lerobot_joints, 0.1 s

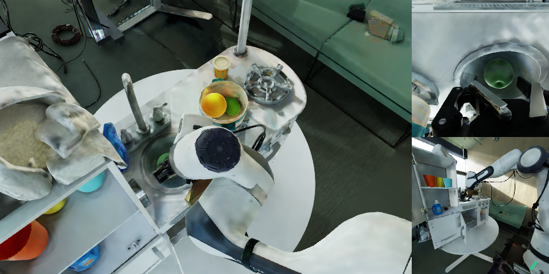R joints 6 15 5 -100 -9 140 16, 729 132 447, 45 3 -89, -1 100 3, 78. Camera 442 263 1177, 35 -29 -89, -64 -77 0
{"j1.pos": 6.3, "j2.pos": 14.7, "j3.pos": 5.3, "j4.pos": -99.6, "j5.pos": -8.8, "j6.pos": 139.7, "j7.pos": 15.8, "grip.pos": 87}

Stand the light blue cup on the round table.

{"j1.pos": 6.5, "j2.pos": 12.8, "j3.pos": 5.4, "j4.pos": -95.8, "j5.pos": -8.0, "j6.pos": 133.3, "j7.pos": 15.0, "grip.pos": 87}
